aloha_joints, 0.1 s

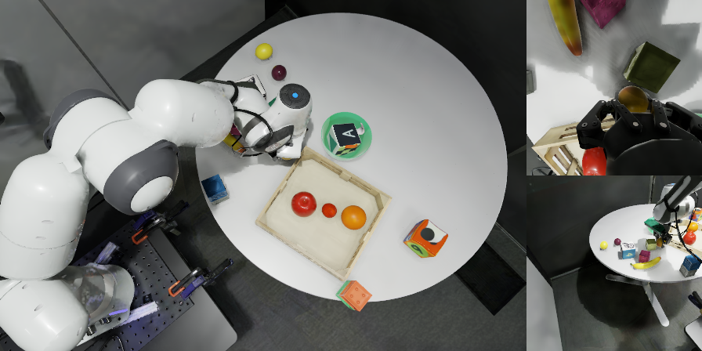R joints 11 47 -10 -102 13 147 83, 645 20 17, 0 0 -100, 100 2 0, 56. Camera 340 -255 1063, 18 24 -95, 78 -63 -1
[0.198, 0.824, -0.172, -1.774, 0.226, 2.573, 1.456, 0.64]

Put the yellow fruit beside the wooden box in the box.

[0.207, 0.802, -0.180, -1.797, 0.219, 2.573, 1.460, 0.18]
